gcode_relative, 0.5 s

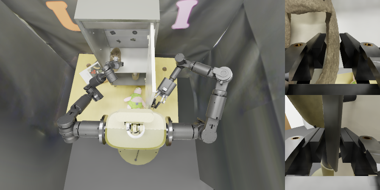R 172 -115 520, -80 54 -27, 56 83 0, 20. L 558 173 417, 59 -7 -80, -11 -99 0, 20. Camera -47 -27 1421, 31 -1 -95, 2 -100 1

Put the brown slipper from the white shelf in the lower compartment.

T1 G91 G1 X0.0 Y0.0 Z0.0 A0.0 B0.0 C0.0 S16.2
T2 G91 G1 X-53.7 Y-50.7 Z10.9 A-4.1 B6.8 C-4.4 S0.0
